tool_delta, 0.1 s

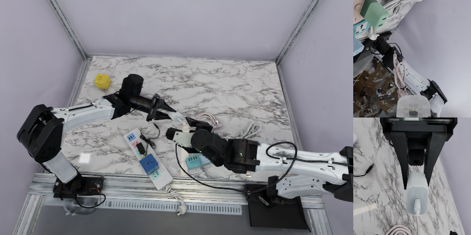R 28 628 294, -49 48 73, 31 -68 66, 55. L -24 668 371, 94 25 -24, 34 -68 65, 26. Camera 872, -1 88 47, 100 1 0

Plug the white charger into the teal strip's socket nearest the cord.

R511508502498503502499 L482504496501496501474
